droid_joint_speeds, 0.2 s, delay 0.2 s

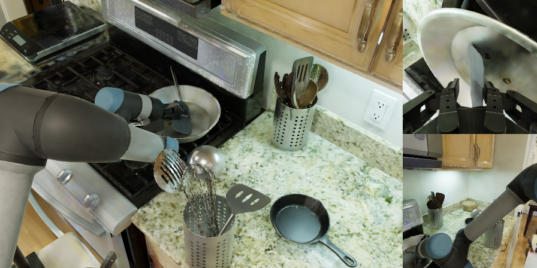R joints -152 -40 90 -185 -117 151, 705 395 80, 78 -10 -62, -41 67 -62, 34. Camera 60 -330 943, 51 50 -70, 69 -72 0

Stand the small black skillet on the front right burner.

[0.06, -0.27, 0.13, 0.17, -0.04, 0.05, 0.60]
